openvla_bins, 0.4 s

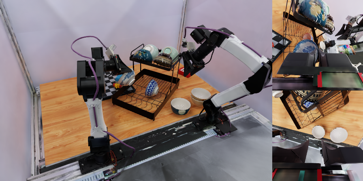R 273 -91 1024, -45 50 74, 81 -14 58, 48. L -39 -115 1079, 83 -16 53, 48 -25 -84, 8. Camera 775, 0 -81 -58

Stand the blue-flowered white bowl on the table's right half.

97 125 115 124 113 116 141 152 141 96 160 115 159 0
